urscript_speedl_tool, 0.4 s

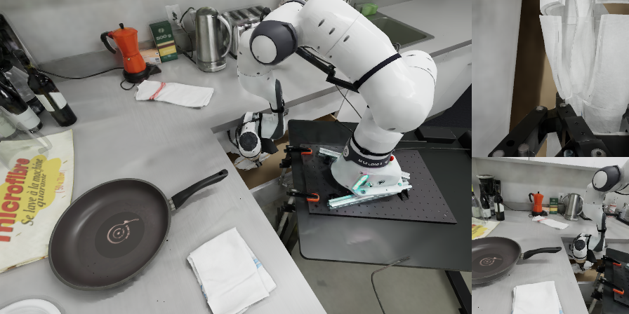R 91 935 768, 13 87 48, 50 36 -79, 38. Camera 1100, 0 77 64, 100 0 0

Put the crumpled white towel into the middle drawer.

speedl(in_tool([0.063, 0.014, 0.128, -0.03, 0.37, -0.01]), a=5)
rq_move(255)
